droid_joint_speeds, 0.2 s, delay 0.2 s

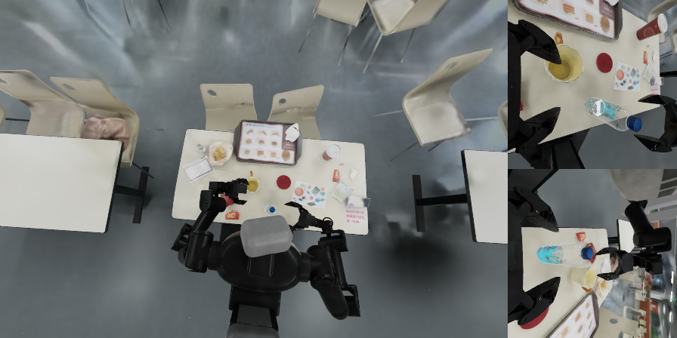R joints 46 -29 -11 -135 -2 4 67, 191 -109 166, 15 87 -47, 99 -17 0, 92. L joints 11 24 -14 -134 -41 35 -92, 280 87 125, 0 -59 -81, -100 0 0, 88. Camera 177 41 1452, 18 2 -98, 12 -99 0

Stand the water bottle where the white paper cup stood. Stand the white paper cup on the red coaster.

[-0.09, 0.03, 0.19, 0.04, 0.12, 0.03, -0.08, 0.00, -0.13, 0.31, -0.21, 0.02, 0.32, 0.23, 0.32, 0.56]
